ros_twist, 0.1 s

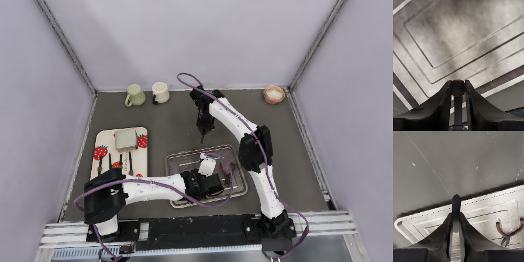R 409 -58 98, 23 -1 -97, -20 -98 -4, 9. L 159 -25 61, 54 -13 -83, -35 -93 -8, 19. Camera -105 -2 918, 53 -2 -85, -2 -100 1

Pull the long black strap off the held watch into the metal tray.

right_twist: {linear: {x: 0.000, y: 0.000, z: 0.000}, angular: {x: 0.00, y: 0.00, z: 0.00}}
right_gripper: {position: 0.000}
left_twist: {linear: {x: 0.000, y: 0.000, z: 0.000}, angular: {x: 0.00, y: 0.00, z: 0.00}}
left_gripper: {position: 0.000}
